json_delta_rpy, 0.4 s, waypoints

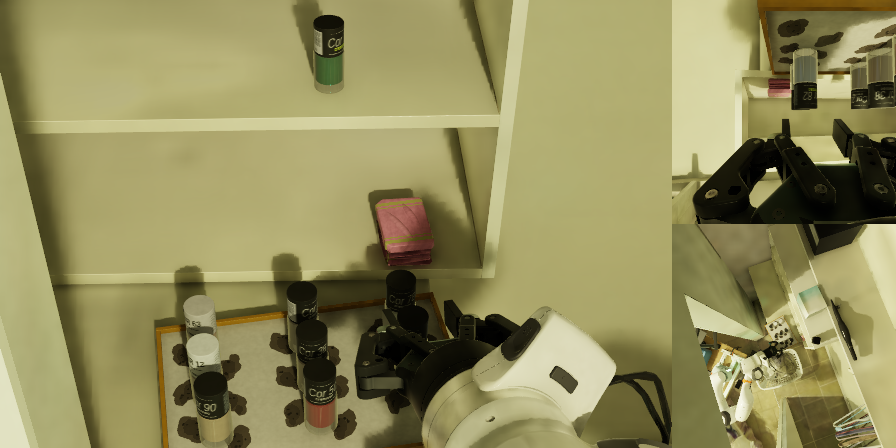R 572 -391 910, 80 -49 -34, 52 85 1, 47. Camera 169 65 1504, 57 -52 -63, -68 -74 -1

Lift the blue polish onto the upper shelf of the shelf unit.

{"arm": {"position": {"x": -0.9, "y": -1.3, "z": -3.5}, "rotation": {"roll": -0.8, "pitch": -0.4, "yaw": -0.2}}}
